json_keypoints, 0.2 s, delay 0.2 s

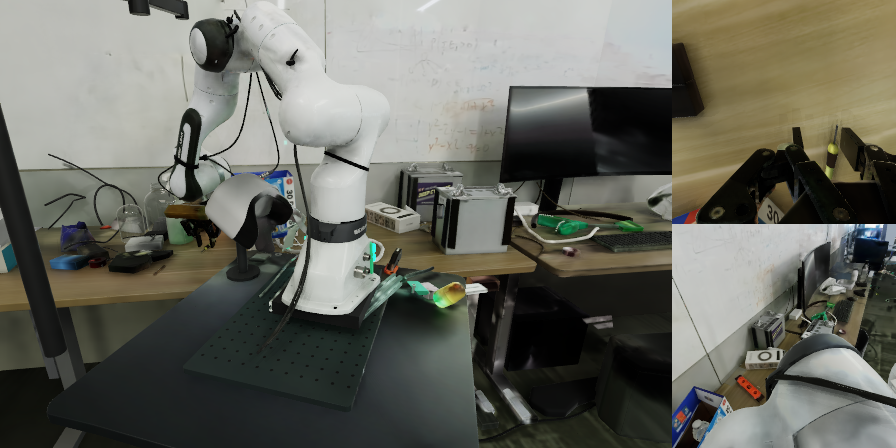R 295 562 39, 16 4 -99, -19 98 1, 42. Camera -705 -222 525, 90 29 -33, 31 -95 0
{"arm": {"points": [276.1, 557.6, 157.7, 301.3, 531.8, 39.2, 289.7, 592.6, 39.6]}}

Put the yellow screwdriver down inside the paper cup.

{"arm": {"points": [285.6, 572.2, 156.3, 319.7, 548.7, 39.5, 305.0, 608.7, 39.4]}}
